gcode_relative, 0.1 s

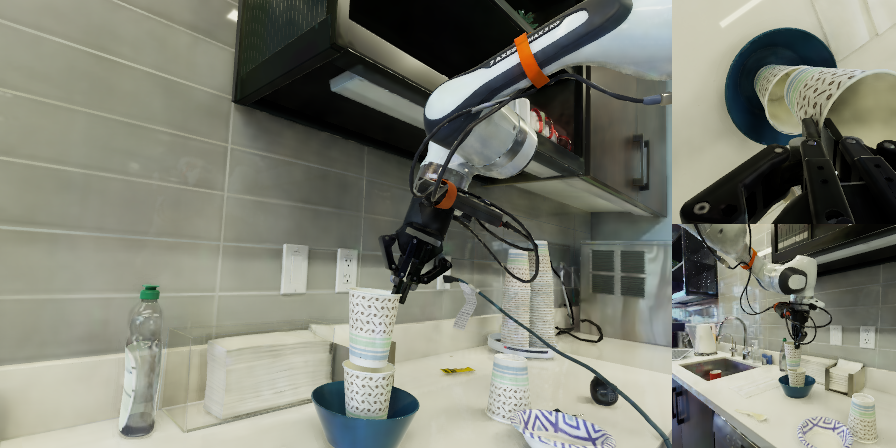R 649 24 239, 18 26 -95, 51 80 32, 4. Camera 228 533 294, 76 -65 8, -65 -75 6

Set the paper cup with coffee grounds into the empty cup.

G91 G1 X3.1 Y0.0 Z-0.8 A-0.1 B0.0 C0.0 S0.2
